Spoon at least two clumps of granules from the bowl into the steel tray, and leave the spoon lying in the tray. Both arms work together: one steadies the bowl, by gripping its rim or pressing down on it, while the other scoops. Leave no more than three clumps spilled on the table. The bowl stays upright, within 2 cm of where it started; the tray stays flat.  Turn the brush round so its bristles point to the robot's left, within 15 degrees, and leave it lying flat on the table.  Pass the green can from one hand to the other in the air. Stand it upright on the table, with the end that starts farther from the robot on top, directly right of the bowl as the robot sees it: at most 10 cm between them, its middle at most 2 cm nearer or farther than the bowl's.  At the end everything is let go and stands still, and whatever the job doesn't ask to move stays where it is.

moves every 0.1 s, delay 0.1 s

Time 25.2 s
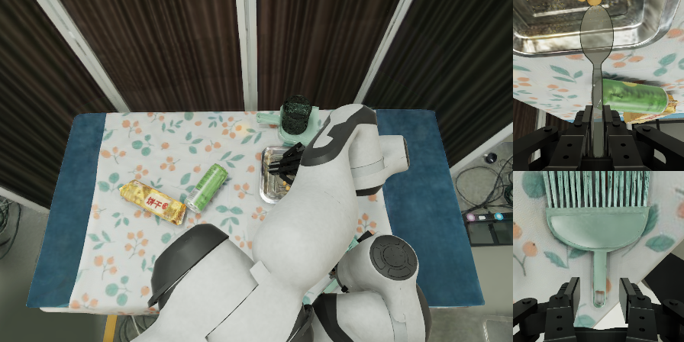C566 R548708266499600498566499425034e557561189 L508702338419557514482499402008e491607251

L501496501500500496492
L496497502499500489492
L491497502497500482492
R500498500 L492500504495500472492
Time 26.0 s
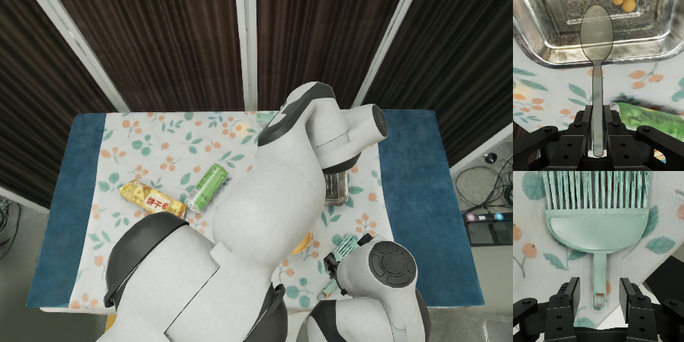C566 R549709265500600500566500425034e557561189 L507704347449586509484500401008e478596255

L527517496492502461492
L530520496493502464492
L532521496494501466492
L532521497495501469492
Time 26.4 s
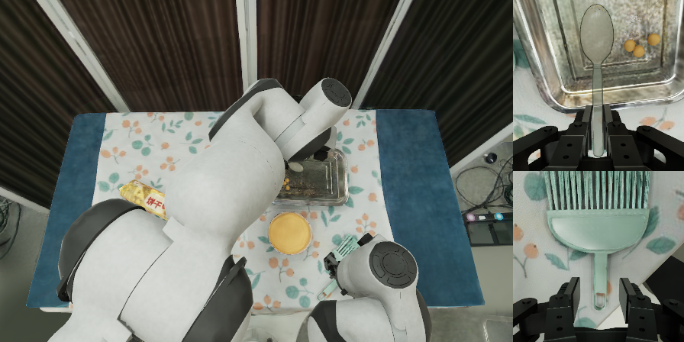C566 R549709265500600500566500425034e557561188 L514711349481598502483498401008e469593259

L532521499496501470492
L528521501497501474492
L525521501497501477492
L518520500498501482492
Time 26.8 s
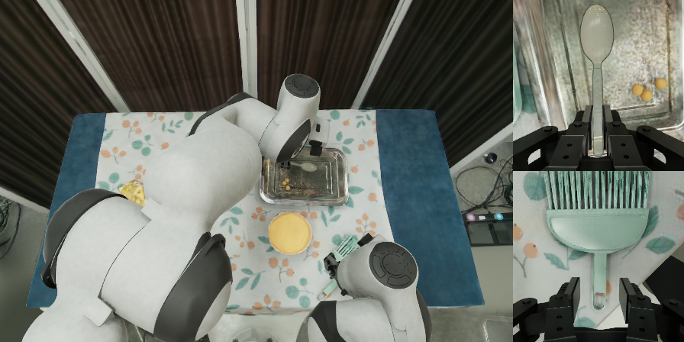C566 R549709265500600500566500425034e557561188 L520717350505600497482498402008e464595264

L514517499499500485492
L511514498500500489492
L510511498501500491492
L509507497501500493492
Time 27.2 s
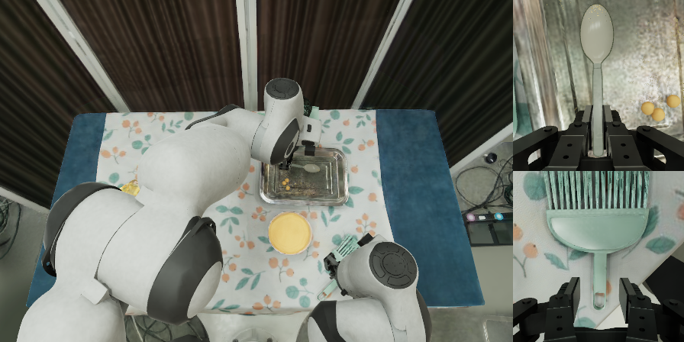C566 R549709265500600500566500425034e557561188 L521722351512599495482497402008e462598267

L508504497502500494492
L508501497502500495492
L507501496502500495492
L506500496502500496492
